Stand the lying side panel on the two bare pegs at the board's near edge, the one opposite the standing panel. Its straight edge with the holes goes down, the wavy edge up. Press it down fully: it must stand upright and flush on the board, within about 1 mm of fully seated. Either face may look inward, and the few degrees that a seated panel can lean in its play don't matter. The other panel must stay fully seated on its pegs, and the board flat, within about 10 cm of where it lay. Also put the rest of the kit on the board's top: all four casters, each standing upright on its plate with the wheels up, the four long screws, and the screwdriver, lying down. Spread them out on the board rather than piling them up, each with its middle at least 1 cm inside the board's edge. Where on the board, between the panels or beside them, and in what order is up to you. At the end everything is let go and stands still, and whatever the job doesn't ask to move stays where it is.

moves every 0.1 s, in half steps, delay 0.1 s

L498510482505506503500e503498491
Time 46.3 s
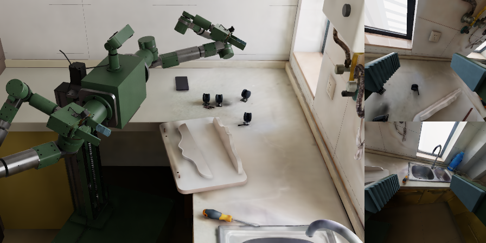C534 R432698530588537470480471406086e329718496 L565700707587540471481472406085e548723772

L493536429520520510500e508494468
L478576366538538519500e514488434
L452616320551554527500e516486404
L420654299562566534500e515484381
L385680302566572541500e507482365
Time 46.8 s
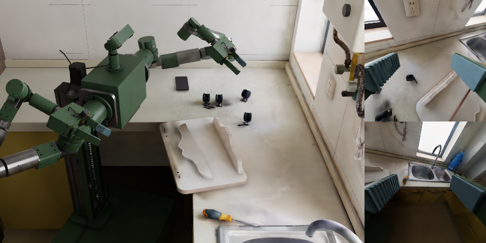C534 R432698530588537470480471406086e329718496 L557721677567564463453498412085e550721757

L355692327565570544500e497484353
L337690361561566543500e486486353
L335678397554558543500e476490360
L347654429547546539500e468492374
L371624455536534532500e466496393
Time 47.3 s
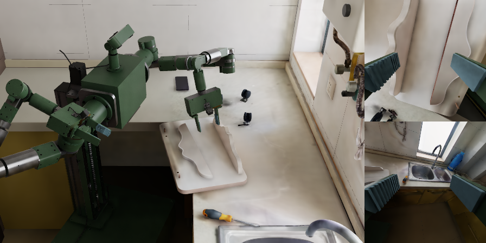C534 R432698530588537470480471406086e329718496 L519770640516598485409508459085e547717722

L403590474525522523500e471498421
L442550486515512512500e480498454
L478516492504504505500e492500482
L495502497
hold
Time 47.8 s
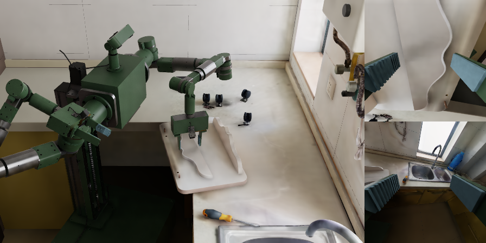C534 R432698530588537470480471406086e329718496 L502786635500600501404501474085e542717706

hold
hold
R500500500500500500479 L499508496
R500500500500500500478 L501516496
R500500500500500500491 L499520498
Re523496482 L500522500
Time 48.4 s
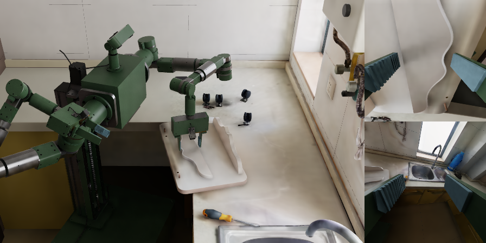C534 R432697530588537470480471406066e329718496 L502788634500600500404500473085e542718706

Re528494478 L500522500
L498520501
L497512499500498500460
L499504498500498500460
L500500500500500500460
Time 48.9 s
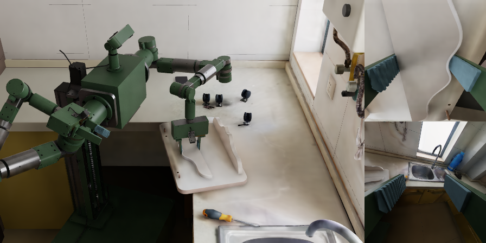C534 R432698530588537470480471406065e332717494 L502792634500600500404500473075e542721706

L500500500500500500460
L500500500500500500460
L500492500
L500484500
Re515496489 L500486500
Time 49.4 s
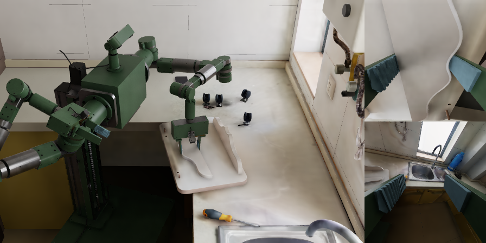C534 R432698530588537470480471406065e333717493 L502792634500600500404500473075e542720706

Re519496487 L500486500
L500484500
L500484500
L500488500
L500492500
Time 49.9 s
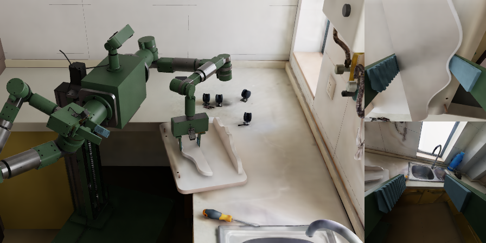C534 R432698530588537470480471406065e335716492 L502788634500600500404500473075e542718706

L500492500
L500490500
Re512498492 L499490498
Re514498491 L499492498
L500492500
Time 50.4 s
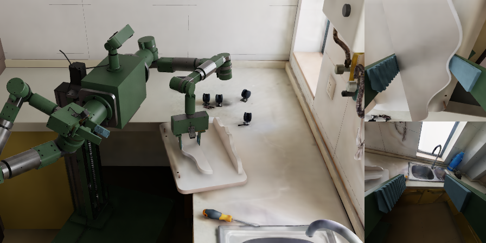C534 R432698530588537470480471406065e336716491 L502786634500600500404500473075e542717706

L500492500
L500494500
L500496500
L500496500
L500494500
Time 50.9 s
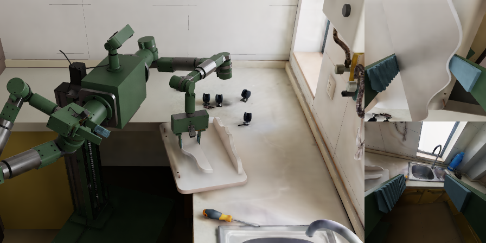C534 R432698530588537470480471406065e336716491 L502784634500600500404500473075e542716706

L500494500
L500494500
L500494500
L500494500
L500494500
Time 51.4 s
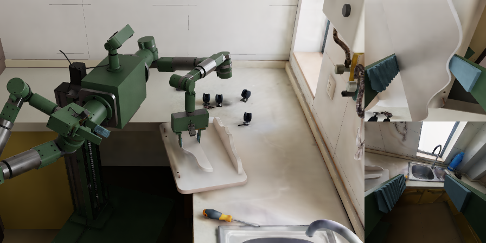C534 R432698530588537470480471406065e336716491 L502783634500600500404500473075e542715706

L500494500
hold
hold
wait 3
L499500503501500502490e501500502
L497500509503502509490e503500508
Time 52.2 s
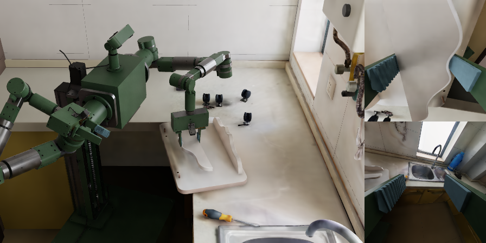C534 R432698530588537470480471406065e336716491 L502782634500600500404500473075e542714706

L492500515507502521490e508502516
L488496521508502531490e510504524
L482490521507502540490e512506530
L480480517505500547490e514508535
L479466511498500551490e515508539
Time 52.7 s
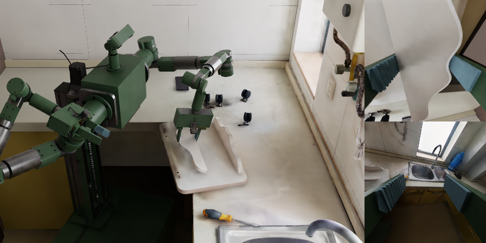C534 R432698530588537470480471406065e336716491 L498780638474596507406476475075e544715712

L480454504493500555490e515508544
L487442494487498555490e514508542
L496434487482494553490e512508542
L504428482478492547490e511508540
L512430479476492542490e510508535
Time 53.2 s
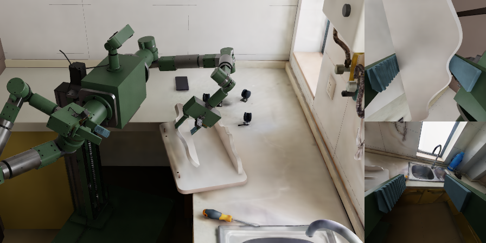C534 R432698530588537470480471406065e336716491 L494766638431573497429432480075e547717722

L515438480478492535490e508506529
L514450485483492525490e505504521
L512470492490496514490e503504514
L506488498496498506490e501502504
hold
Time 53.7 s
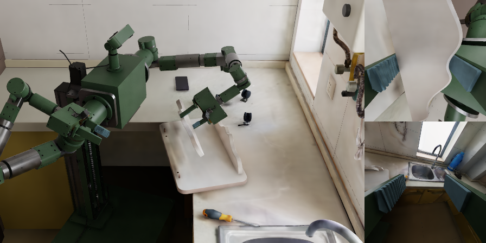C534 R432698530588537470480471406065e336716491 L498754633417553483448415489075e549718728

hold
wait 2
R503500501e498496501
R506498506495496504500e496488506
R515496512491492510500e492474509
R523494518489490512500e492458513
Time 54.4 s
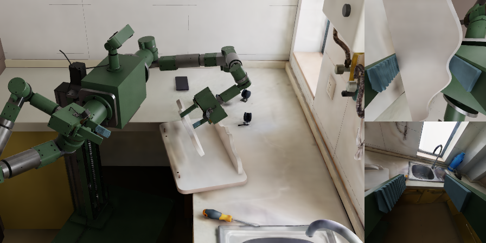C534 R433698531588538471483468407065e336714491 L498753634417553482448415489075e549718728

R531494523486486515500e493446517
R542496530480482517500e494434521
R550496536477478520500e501420523
R558500542476474523500e512408523
R569506549477470525500e527400525
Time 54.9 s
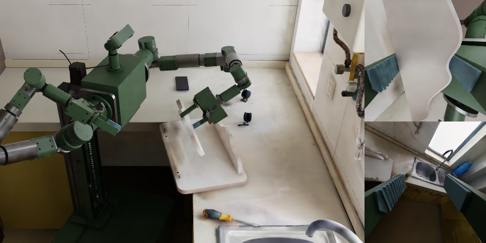C534 R444696539586547478504451413065e336697496 L498753634417553482448415489075e549718728

R578512556475466525500e542392524
R585520564475462525500e561388524
R590532573475458525500e580390519
R592542581477454525500e599396518
R592554587480450523500e615406516
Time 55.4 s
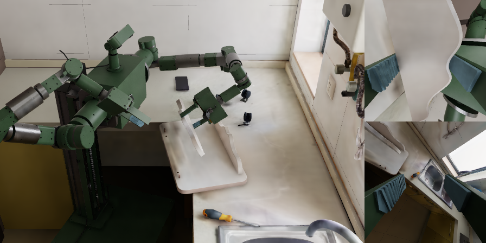C534 R466700556579561495545438436065e351671502 L498753634417553482448415489075e549718728

R589564595482448523500e629420514
R582572601485446520500e644434513
R574580608491446518500e651452510
R562584610497448516500e653470510
R550584612500448513500e653488510
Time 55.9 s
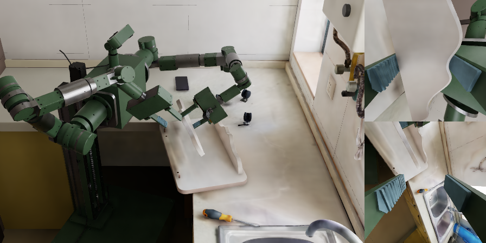C534 R487717582563574522577441476065e386653505 L498753634417553482448415489075e549718728

R539582609504452511500e647502510
R527576607507456508500e639516511
R519568599508460506500e626526511
R511560589510466505500e609530512
R505548577512472504500e592532511
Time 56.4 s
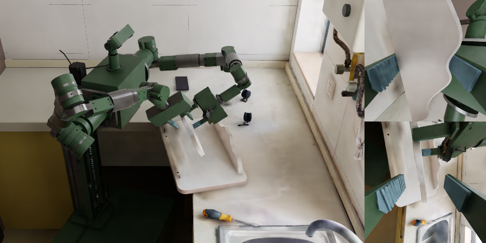C534 R496736609544576547584447508065e421655508 L498753634417553482448415489075e549718728

R500538563509478503500e572530507
R499528547507486502500e553524507
R499514528504492501500e531514504
R499506509e511506501
hold
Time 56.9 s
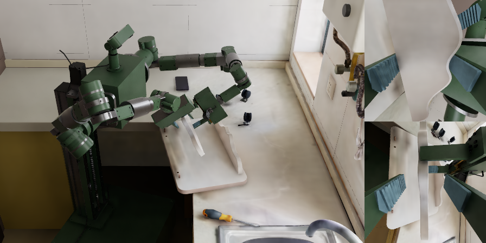C534 R496743622535574558583448517065e436660510 L498753634417553482448415489075e549718728

hold
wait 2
R510522522e525494525
R524562558e565484575
R521572563503498501500e571484586
R507540534e537492547
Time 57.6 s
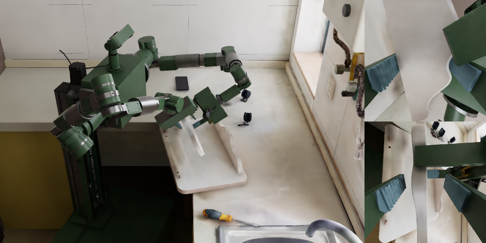C534 R499751629535573559583447516065e443659517 L498753634417553482448415489075e549718728

R500510506
hold
hold
hold
R501502502500500500488
R502504506500500500488
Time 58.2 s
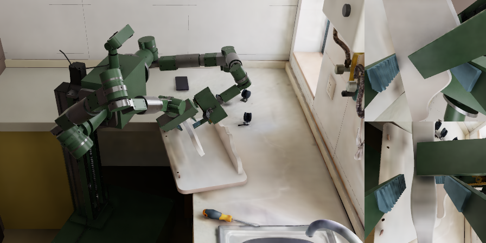C534 R500754632534573560583447517061e447658523 L498753634417553482448415489075e549718728

R502506506500500500495
R501504504
R501504504498500501487
R502504506500500500487
R502506506500500500494
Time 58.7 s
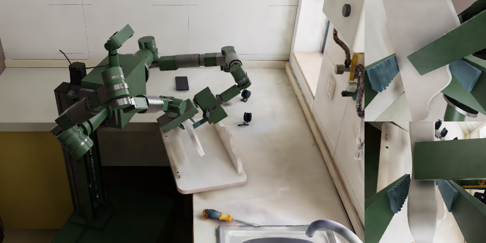C534 R500755633534573560583447517044e448658524 L498753634417553482448415489075e549718728

R501504504
R501502502500500500460
R500500500500500500460
R500500500500500500476
R500500500500500500483
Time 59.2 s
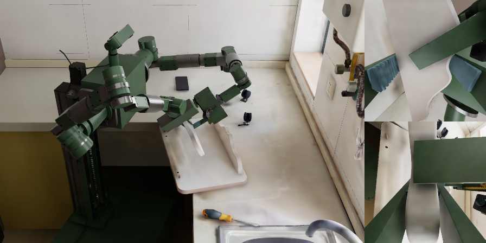C534 R500755634534573560583447517018e449657525 L498753634417553482448415489075e549718728

R501500502500500500483
R500500500500500500483
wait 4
L499500498500500500514
L500500500500500500512
L500500500500500500508
hold
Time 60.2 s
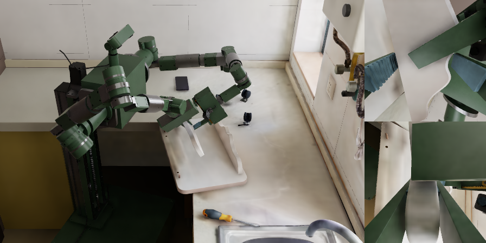C534 R500756633534573559583447517018e449657525 L498753634417553482448415489087e549718728

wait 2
L509496501
L516490503
L520488504
L523486505e501534496
L523484505e502542493
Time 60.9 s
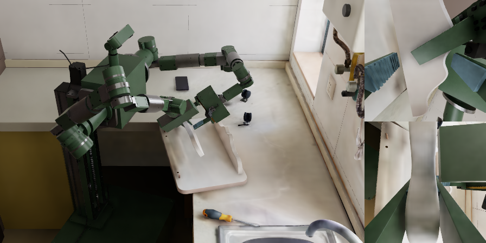C534 R500756633534573559583447517018e449657525 L501751634417553482448415489087e549718728

L521488506
L523486505
L523486505
L520486504e499518492
L520488504e499522490
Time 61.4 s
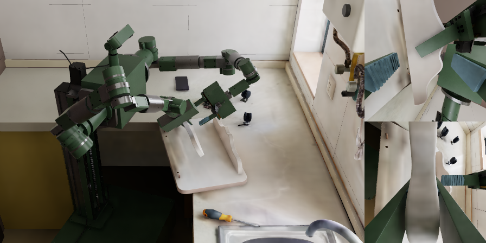C534 R500756633534573559583447517018e449657525 L507747636417553482448415489087e549722728

L511496501
hold
hold
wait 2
R499508498499500504490e504504501
R491532492494502515490e518512504
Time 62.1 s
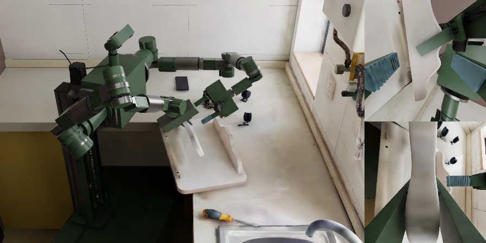C534 R500756633534573559583448517018e449658526 L509746636417552482449415489087e549725727

R480560485491506528490e533522510
R464574487487504538490e543530515
R450578489488502546490e547536516
R439570495491498547490e548538518
R439554501494498544490e543536515
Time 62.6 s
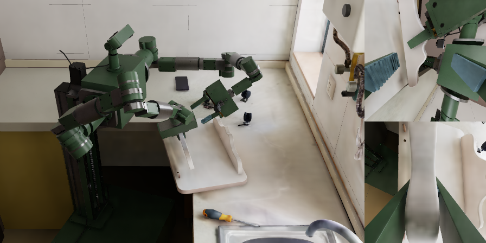C534 R492772630510585551596478519018e458664528 L509746636417552482449415489087e549725727

R447536505498498537490e534530514
R466518505499498523490e520518508
R488506502501498508490e508508504
hold
hold
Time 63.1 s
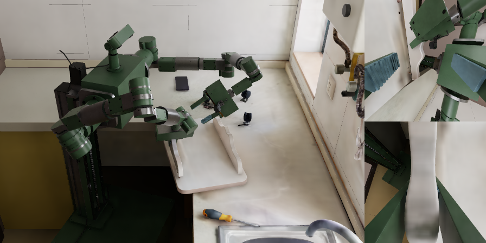C534 R482779631489586550598500522018e464670531 L509746636417552482449415489087e549725727

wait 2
R500504500
R500506500
R499508498
R499508498e508518491
R500508500e509520489
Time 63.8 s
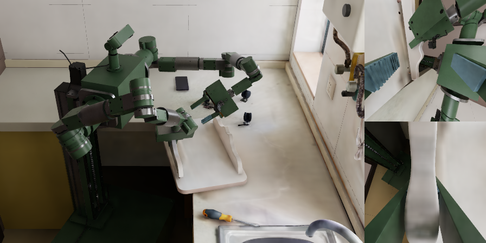C534 R483780630490586550598499521018e465670530 L509746636417552482449415489087e549725727

R500506500
R498506501
R500506500
hold
hold
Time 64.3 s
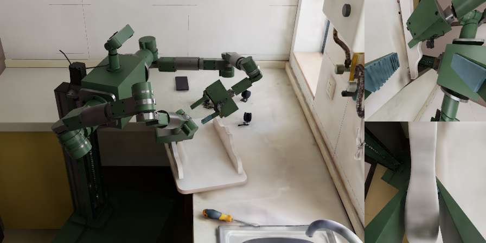C534 R482781631489586550598500522018e466673529 L509746636417552482449415489087e549725727

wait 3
R500502500
R500506500
R500506500
R500508500
R500508500
R500508500
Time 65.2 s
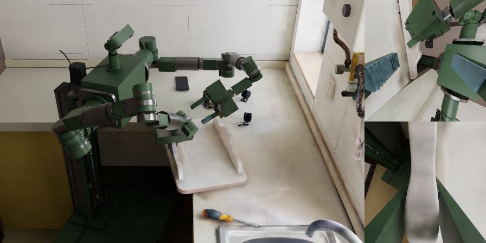C534 R483783631490586550598499522018e467674529 L509746636417552482449415489087e549725727

R500508500
R499506498
R500504500
hold
hold
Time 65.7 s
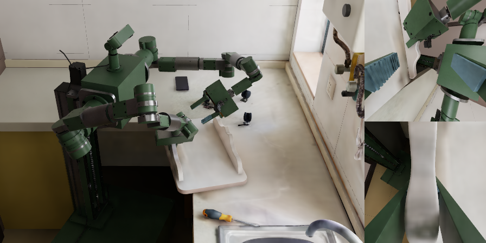C534 R482784630489586550598500521018e467675529 L509746636417552482449415489087e549725727

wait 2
R500502500
R500506500
R500508500
R500508500
R500508500
R498508501
R500508500
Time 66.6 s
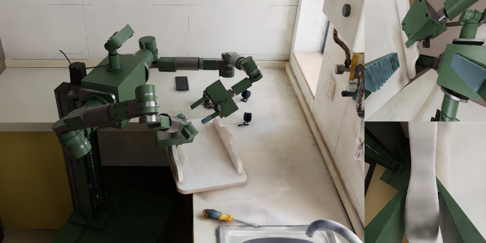C534 R483786631490586550598499522018e468675530 L509746636417552482449415489087e549725727

R499508498
R497508499
R500508500
R499506498
hold
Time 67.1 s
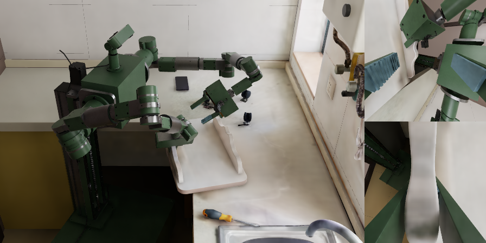C534 R482787631490586550598499521018e469676530 L509746636417552482449415489087e549725727

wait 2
R500498500498500501540
R500496500498500501540
R500494500499500498540
R500492500500500500524
R502488499500500500507
